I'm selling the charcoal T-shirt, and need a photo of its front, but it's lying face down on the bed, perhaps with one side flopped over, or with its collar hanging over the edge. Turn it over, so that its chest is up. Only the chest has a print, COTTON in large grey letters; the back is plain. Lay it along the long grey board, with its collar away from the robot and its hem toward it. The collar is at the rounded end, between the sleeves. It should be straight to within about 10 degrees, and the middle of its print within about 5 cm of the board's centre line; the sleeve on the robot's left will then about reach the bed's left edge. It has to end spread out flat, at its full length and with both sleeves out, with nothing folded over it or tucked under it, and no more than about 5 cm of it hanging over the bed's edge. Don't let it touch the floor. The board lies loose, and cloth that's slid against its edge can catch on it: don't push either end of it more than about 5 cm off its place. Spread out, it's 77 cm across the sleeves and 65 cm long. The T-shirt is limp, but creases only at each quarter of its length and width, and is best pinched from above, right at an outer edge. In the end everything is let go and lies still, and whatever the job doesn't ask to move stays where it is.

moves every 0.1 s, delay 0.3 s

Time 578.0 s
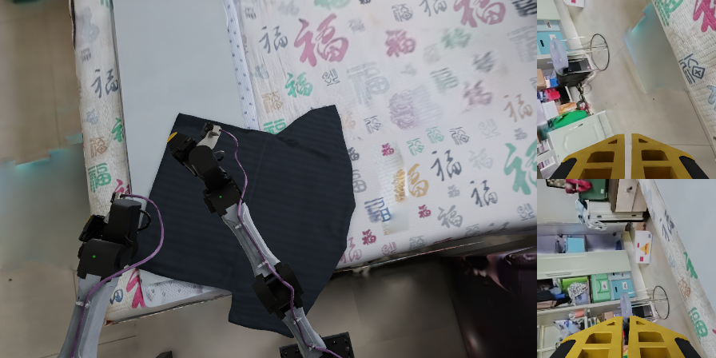C578 R435736325432526569522596485000 L390735267433565536561576475000

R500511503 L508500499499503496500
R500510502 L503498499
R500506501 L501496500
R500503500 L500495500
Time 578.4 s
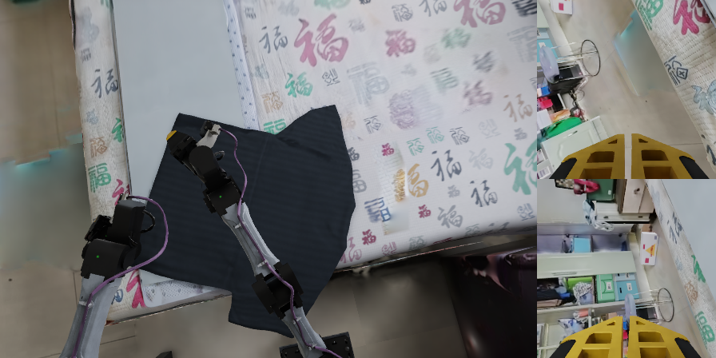C578 R435735326432523570520597488000 L393737267438569536563572470000

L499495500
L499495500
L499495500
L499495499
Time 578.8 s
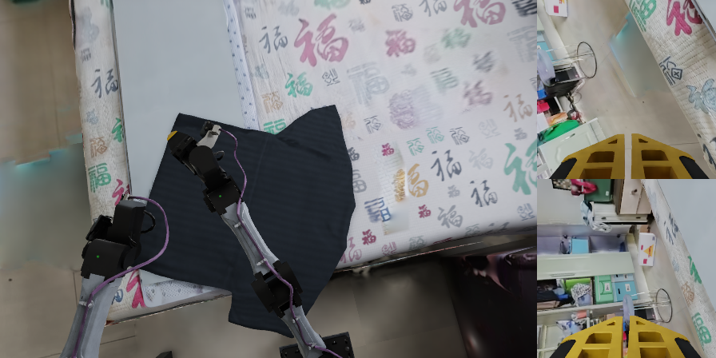C578 R435737326433524570521597487000 L394738267440571536564570468000

L499495500
L499495500
L499495500
L499495500
L499495500
L498515491498496489514
L497534482495494478511
L497553475491491469519
L495564474490489463511
L499568478491488460518
L504568478492489459512
L509565480493489458517
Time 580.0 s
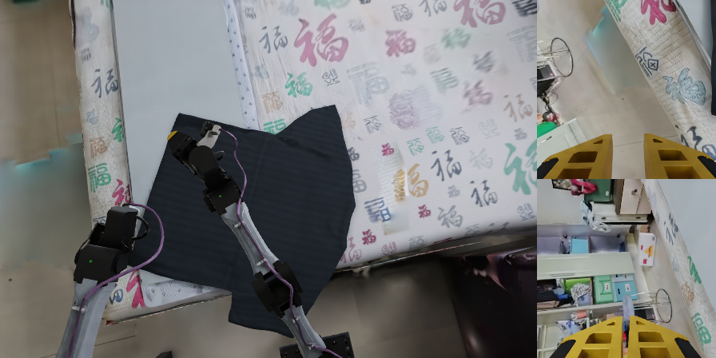C578 R435737326433524570521597487000 L393746260451582529575556466018

L510562481494489457512
L512542491497492468507
L513523499500495478500
L514508506503498487500
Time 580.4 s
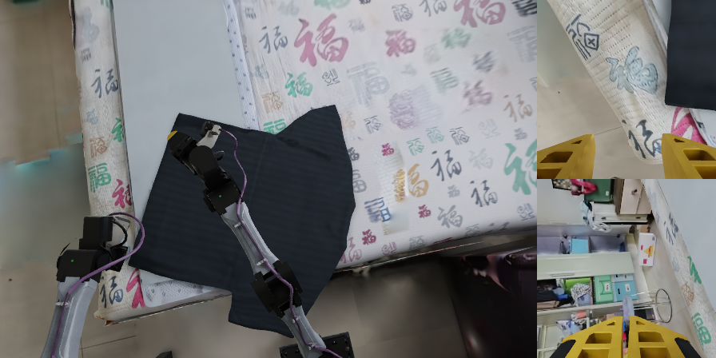C578 R435737326433524570521597487000 L390766250480597513593523473041

L513507505502499491500
L509507501500499493500
L507507499499498494500
L505507498499499496500
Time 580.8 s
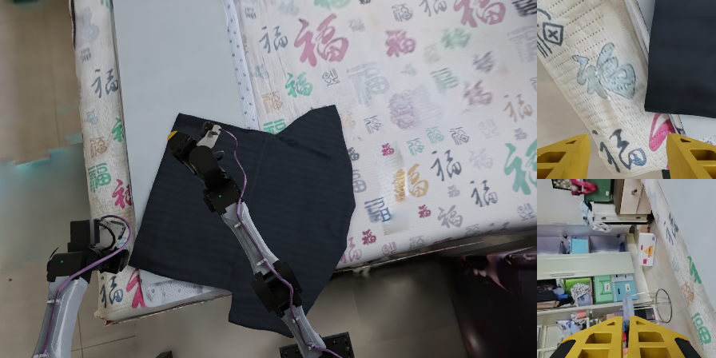C578 R435737326433524570521597487000 L390773249497599512597506478044

L503506498498499497500
L502505499
L500503500
L500503500
